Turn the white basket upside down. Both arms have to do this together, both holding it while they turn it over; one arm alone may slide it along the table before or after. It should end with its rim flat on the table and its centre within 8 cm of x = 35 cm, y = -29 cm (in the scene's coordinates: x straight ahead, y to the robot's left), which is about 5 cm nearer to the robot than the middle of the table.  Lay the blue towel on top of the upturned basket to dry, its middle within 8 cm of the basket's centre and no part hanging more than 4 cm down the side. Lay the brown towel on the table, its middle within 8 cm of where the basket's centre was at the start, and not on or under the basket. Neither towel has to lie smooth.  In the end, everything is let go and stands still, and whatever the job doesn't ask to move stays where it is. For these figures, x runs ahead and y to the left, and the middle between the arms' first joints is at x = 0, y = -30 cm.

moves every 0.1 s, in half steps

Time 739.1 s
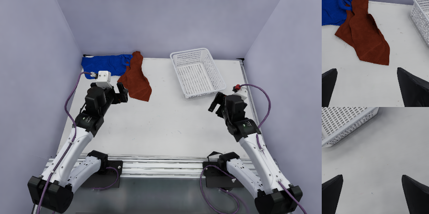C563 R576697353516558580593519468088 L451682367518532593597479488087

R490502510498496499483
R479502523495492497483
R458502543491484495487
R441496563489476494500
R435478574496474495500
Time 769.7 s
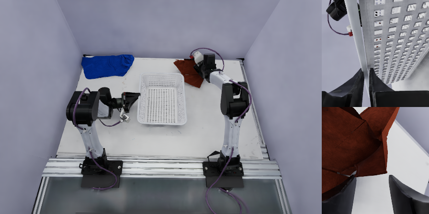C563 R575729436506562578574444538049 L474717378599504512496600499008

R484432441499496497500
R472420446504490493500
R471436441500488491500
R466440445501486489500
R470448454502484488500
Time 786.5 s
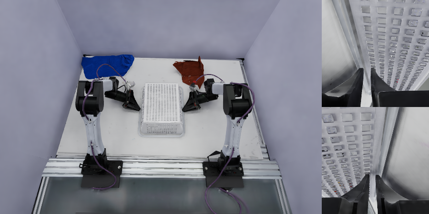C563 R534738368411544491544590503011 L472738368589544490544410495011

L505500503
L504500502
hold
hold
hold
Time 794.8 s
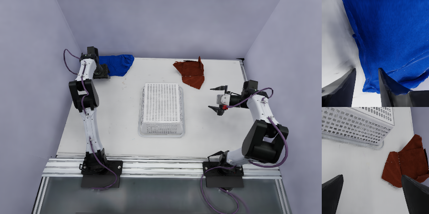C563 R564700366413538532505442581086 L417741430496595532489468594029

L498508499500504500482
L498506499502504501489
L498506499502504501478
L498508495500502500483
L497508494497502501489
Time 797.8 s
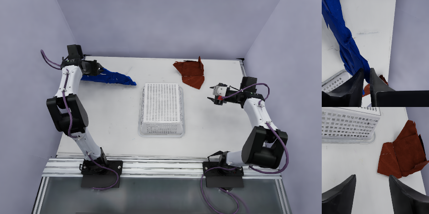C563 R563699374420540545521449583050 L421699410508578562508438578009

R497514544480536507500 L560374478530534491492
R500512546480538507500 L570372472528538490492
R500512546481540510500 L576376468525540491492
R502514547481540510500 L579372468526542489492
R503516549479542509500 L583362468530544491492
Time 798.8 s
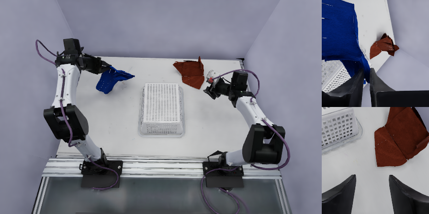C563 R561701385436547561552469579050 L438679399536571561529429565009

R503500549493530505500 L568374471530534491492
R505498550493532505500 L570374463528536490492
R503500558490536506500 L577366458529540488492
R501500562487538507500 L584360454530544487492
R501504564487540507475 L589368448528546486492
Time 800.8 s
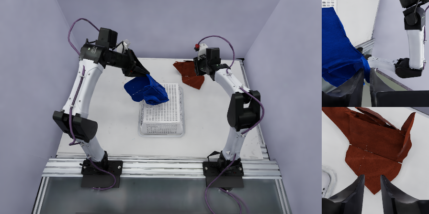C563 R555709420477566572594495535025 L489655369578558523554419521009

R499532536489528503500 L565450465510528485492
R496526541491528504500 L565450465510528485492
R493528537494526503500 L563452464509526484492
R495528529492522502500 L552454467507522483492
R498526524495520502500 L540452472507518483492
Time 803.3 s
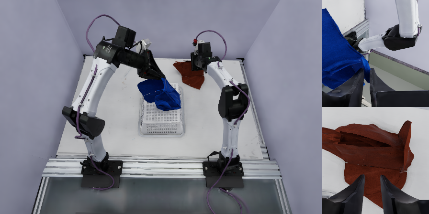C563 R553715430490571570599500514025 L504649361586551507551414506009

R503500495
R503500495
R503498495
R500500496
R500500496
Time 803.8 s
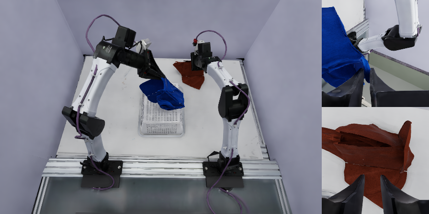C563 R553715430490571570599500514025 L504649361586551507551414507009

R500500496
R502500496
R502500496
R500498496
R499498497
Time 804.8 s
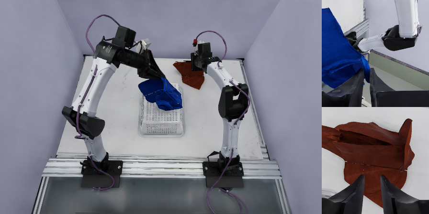C563 R553715430490571570599500514025 L504649361586551507551414507009

R498496499
hold
hold
hold
hold
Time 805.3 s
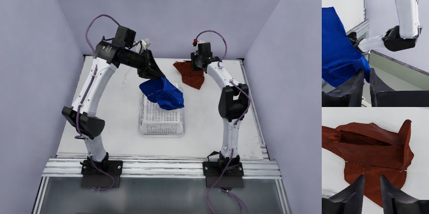C563 R553714430490571570599500514025 L504649361586551507551414506009

hold
hold
hold
hold
hold
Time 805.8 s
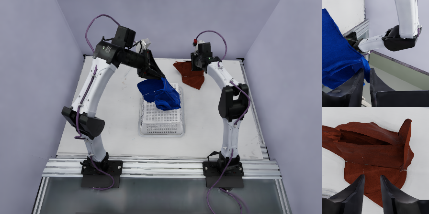C563 R553715429490571570599500514025 L504649361586551507551414506009

hold
hold
hold
hold
hold
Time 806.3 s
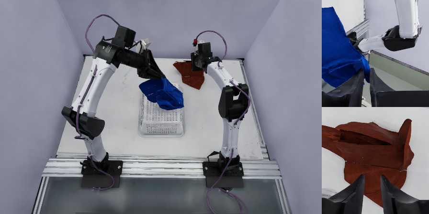C563 R553715429490571569599500514025 L504649361586551507551414506009

hold
hold
hold
hold
hold
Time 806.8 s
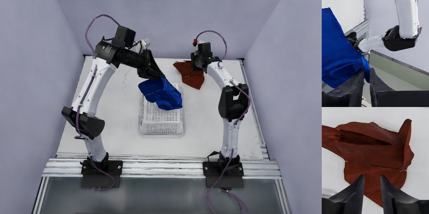C563 R553715429490571569599500514025 L504649361586551507551414506009

hold
hold
hold
hold
hold
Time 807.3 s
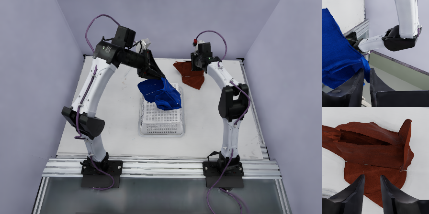C563 R553715429490571569599500514025 L504649361586551507551414506009

hold
hold
hold
hold
hold
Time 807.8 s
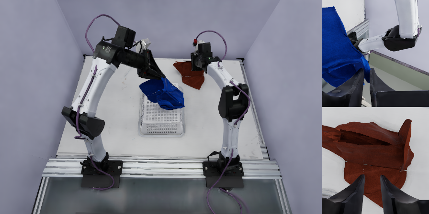C563 R553715429490571569599500514025 L504649361586551507551414506009

hold
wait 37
R497518510506500501500 L495514504500502500492
R494536519512500502500 L490526510501504503492
R491556538519500503500 L482550520500506504492
R489576546520500502500 L476564528503508504492
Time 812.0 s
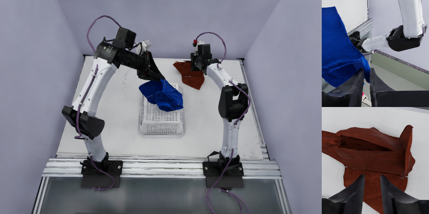C563 R552716432489567574599500514025 L503653362585553506553415505009

R488572548520500502500 L476566532500508504492
R488572555511500501500 L476574535501510503492
R490568556 L480574537502514501492
R491554559 L481582535499514502492
R493546560 L480594541495512504492
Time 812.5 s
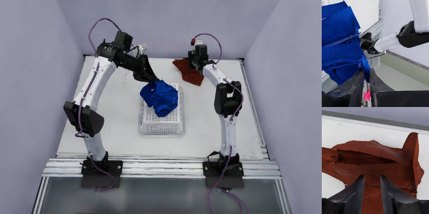C563 R550721444488559580599501514025 L497664367583556503556417501009

R495554552 L476600540495512504492
R498562542493500496500 L479592534496510503492
R497578530488498496500 L477594531496508500492
R499592515487498495500 L477592531496508498492
R500590509487498495500 L478584532500506496492
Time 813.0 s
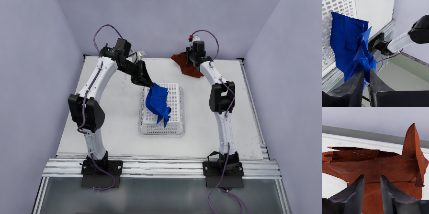C563 R548724453488557581599501514025 L492680371580560499560420501009

R502590501487498495500 L476586535501506494492
R502586496488500496500 L475590534501504494492
R503578495491500495500 L477584533501504494492
R503578495493500496500 L476588528499504493492
R503582495495498497500 L475592525499504493492
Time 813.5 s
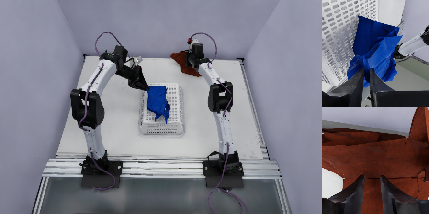C563 R548729454488559580599501514025 L486695375579561498561421501009

R504582493495498497500 L482572517499504493492
R509582480492498498500 L483570511499502493492
R513574471493500496500 L483568507502502492492
R527562451493500496500 L487562502500502491492
R541548429490500497500 L489552503499502493492
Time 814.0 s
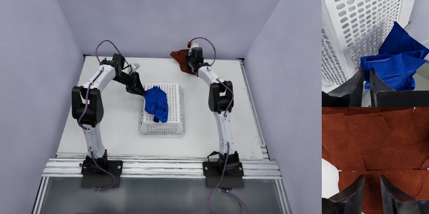C563 R548734453488557581599500514025 L482707375579561498561421501009

R551548409488500496500 L496530507500502491527
R559546407488500496500 L501520507499502493527
R556542421490502497500 L500518504497502494524
R549540435490502497500 L502518501495500493500
R535532456490500497500 L495508502494500494500
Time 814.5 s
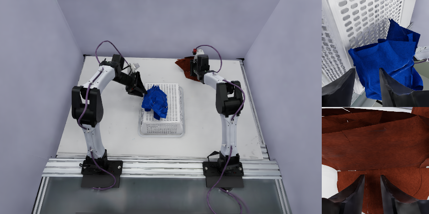C563 R555735439488558580599501514025 L481708376580560499560420498035

R524522465490500497500 L488500501492500493500
R519486469490500497500 L472474501494500494500
R517452468490500497500 L460450499496502495500
R524420452495500497540 L451424503506502494540
R531396439501498498540 L448410504515504494540
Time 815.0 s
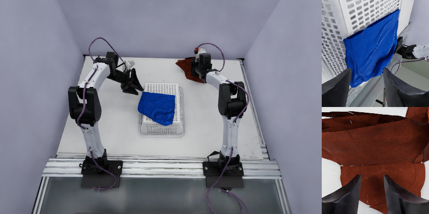C563 R556728435488560579599500515049 L475703378580560501560420497059

R541390415509496500540 L445406500527504496540
R550402395509494500524 L445396497539506496515
R556418385511494501520 L446384498549506497510
R553420390513492500509 L447374501556508496500
R537444420513492500500 L463396501546508495500
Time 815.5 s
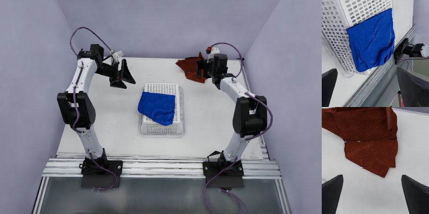C563 R566705416486553583599501516087 L463689380580559514560423478087

R522466451509494500500 L480426496531506497500
R509494475504494500500 L493456492516506495500
R506520481 L500468491509504496500
R510526478496496498500 L499466493509504496500
R512514477 L498464495509502496500
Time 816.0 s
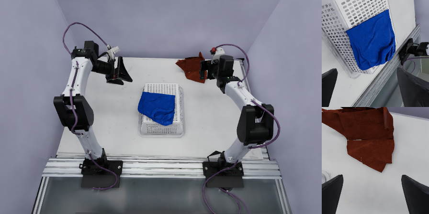C563 R567700412484550585598501518087 L461685380580558517560426470087

R512504477 L496462495510502494500
R512502482503498499500 L497460496510500494500
R510510485 L497460496510500494500
R509522487 L500462496507500495500
R507524490 L503462495507502495500
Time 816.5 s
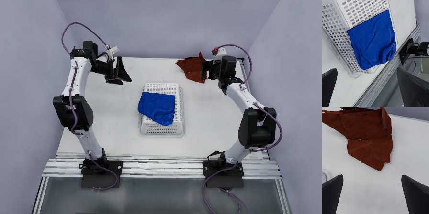C563 R568697410483548586598500519087 L460685380580557518560426469087

R507522492 L503462495507502495500
R507520492 L503462495507502495500
R506516494 L502468496507500495500
R504508497 L500478496
L502490496
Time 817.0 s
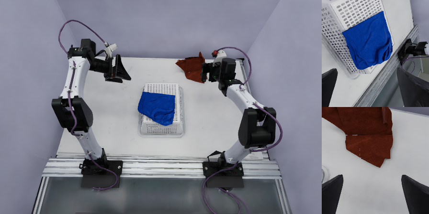C563 R569700408483550585598500519087 L460680380581555520558426466087

R501496503 L501498498
L502506501
L499508502
L499508502
L499508502
L501508503
L499508502
L499506502
L499506502
L499506502
R495520513496500500460 L499506502
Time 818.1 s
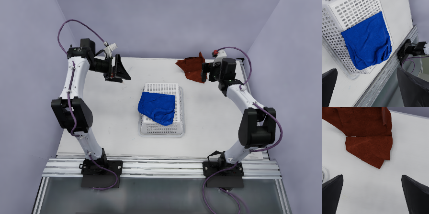C563 R569700409483549586598500520082 L460679380582554520558426465087

R492542527491502500460 L499506502
R488564543486502497460 L502506501
R485586558481504497476 L500506500
R480594562481504497481 L499506502
R485572544486504497491 L499506502
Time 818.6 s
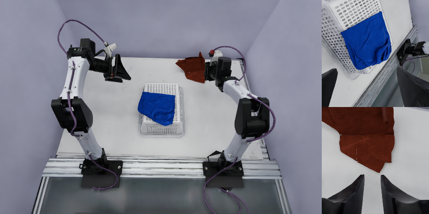C563 R568711415484556582598500519026 L460679380582554520558426466087

R481566544486504497500 L499506502
R479566548486504497500 L499506502
R478578558484506496500 L499506502
R481578540483506498500 L499506502
R482590529479506498500 L500504500
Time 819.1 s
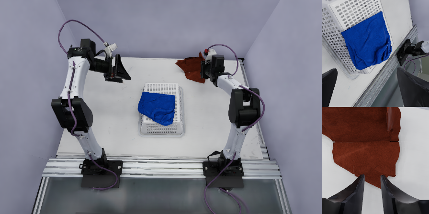C563 R566721424485560579598500519025 L460680380582554520558426466087

R484590530480506498500
R484576534485506499500
R484584525488506498500
R486588513488506498500
R487576511491504500500
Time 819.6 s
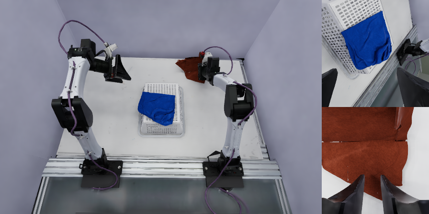C563 R566732428487565575598500518025 L460680380582554520558425466087

R489564517
R488542514
R489534508
R492534477
R495534450496504500500
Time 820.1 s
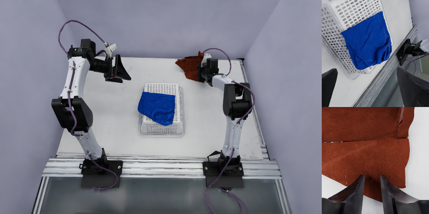C563 R565736430487563576598500518025 L460680380582554520558426466087

R500536420494504499500
R502534396489504499500
R501532419487504500500
R501532419488504501500
R502530417489504499500
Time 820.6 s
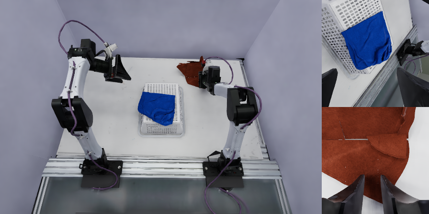C563 R567737418487563576598499518025 L460680380582554520558426466087

R501526428491504500500
R500526436489504499500
R499526452491504500500
R499524461491504500500
R497522467489504499500
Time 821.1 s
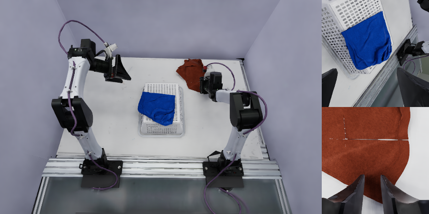C563 R567737408487563577598499518025 L460680380582554520558426466087

R494494478489504499500
R492466482489504499500
R489428483491504500500
R484394491
R475378512510502503500
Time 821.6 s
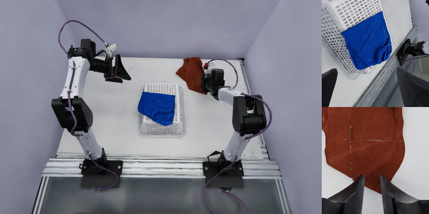C563 R567726406487563576598499518025 L460680380582554520558426466087

R468382521520502504500
R463410535528500506500
R459428551530500507500
R464448558527500508500
R471460557523502508500
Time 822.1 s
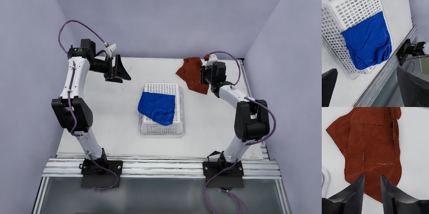C563 R562709412483550585598499520025 L460680380582554520558426466087

R478478549515502506500
R481500540509502505500
R481508535
R481508535504502505500
R479504534505502503500
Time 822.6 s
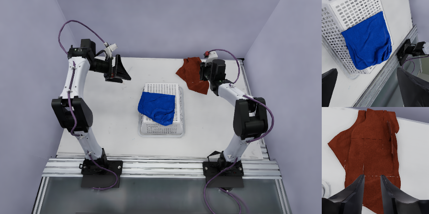C563 R561707417483545588598499520025 L460680380582554520558426466087

R480504528
R481506522
R483506518
R485506519
R486508517
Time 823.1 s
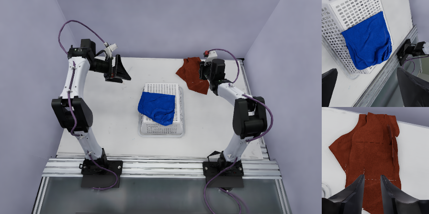C563 R561707418482543589598499520025 L460680380582554520558426466087

R486508517
R489510512
R494508506
hold
R503496504
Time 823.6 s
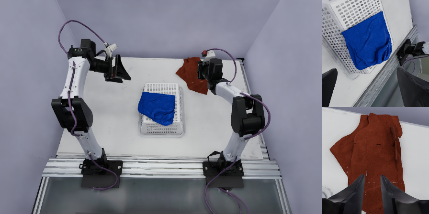C563 R559709420483543588598500519025 L460680380582554520558426466087

R501494503
hold
hold
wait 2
R500526509489500499500
R499550522481500497500
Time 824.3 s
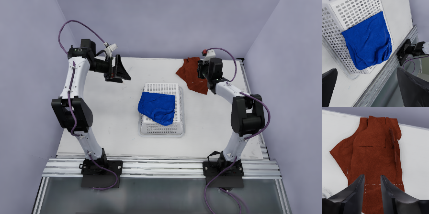C563 R559708422483543589598500519025 L460680380582554520558426466087

R499578531472502496500
R502604526463504493500
R505616521456504492500
R507592508463504493500
R505588503467504494500
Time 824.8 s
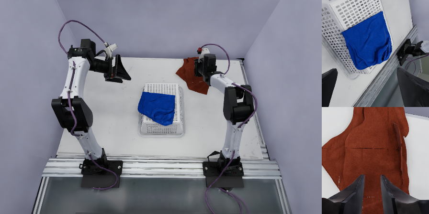C563 R558721430485555582598500518025 L460680380582554520558426466087

R508590498469504495500
R505574498475504496500
R506578489480502496500
R506578481485502499500
R505562482489500499500
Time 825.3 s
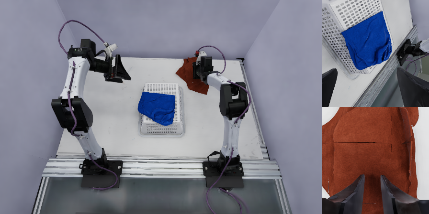C563 R558734432488564576599500516025 L460680380582554520558426466087

R504554484492500498500
R507544479494500499500
R509538471492500498500
R518538446491500500500
R526536423489500499500
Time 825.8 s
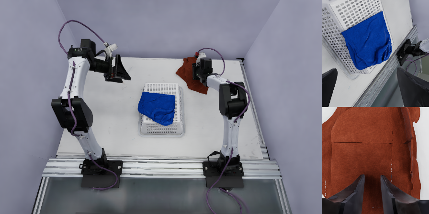C563 R558736432487561579599500516025 L460680380582554520558426466087

R531536405486500497500
R529534400481500497500
R524530422483498498500
R521528441483498498500
R519510453485498499500
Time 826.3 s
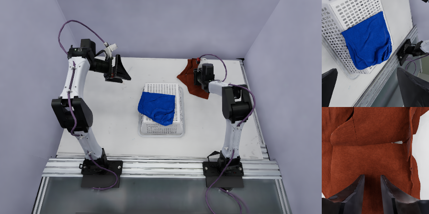C563 R559737424487561578599500516025 L460680380582554520558426466087

R518490458485500499500
R520448454488500498500
R521408452489500499500
R526372448509500500540
R531354446525502504540
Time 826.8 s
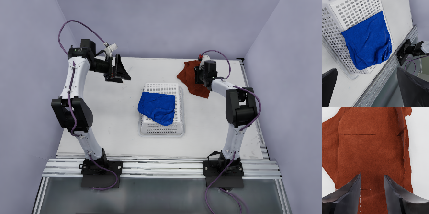C563 R561725419488561578599500516049 L460680380582554520558426466087

R538358439538504505540
R540370440545504506524
R533392452542502507519
R529406463540502506509
R520436479528500504500
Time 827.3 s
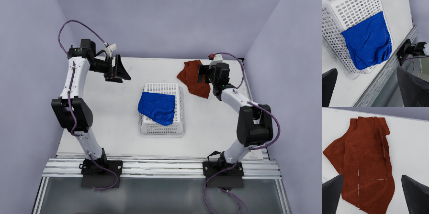C563 R566702410489540591599499513087 L460680380582554520558426466087

R512466486517500502500
R507488490506500501500
R508500486
R509504484
R506506485
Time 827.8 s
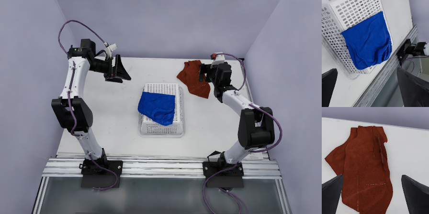C563 R567700410489535593599499512087 L460680380582554520558426466087

R507502488
R507496492
R502492496
R499496497
hold
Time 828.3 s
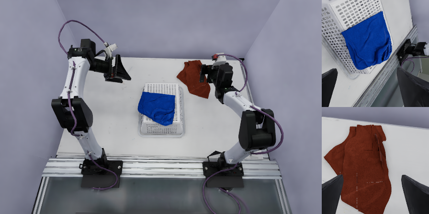C563 R568699409489535593599500512087 L460680380582554520558426466087

R498506499
R500504500
hold
hold
hold
